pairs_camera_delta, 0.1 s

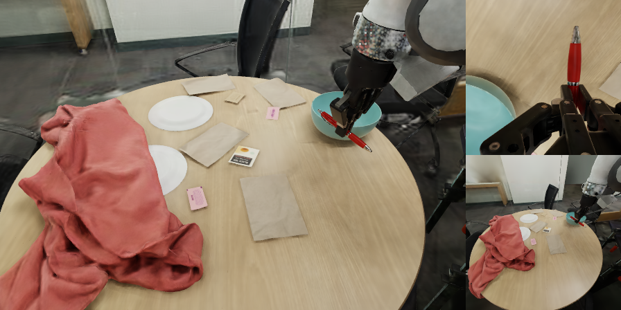R 224 -53 607, -6 70 71, -79 40 -46, 12. Camera 492, -2 -76 -65

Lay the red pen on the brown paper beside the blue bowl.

position x=-2 y=+27 z=-34 rotation rx=-1.8 ry=+4.8 rz=+2.1 grip=-11
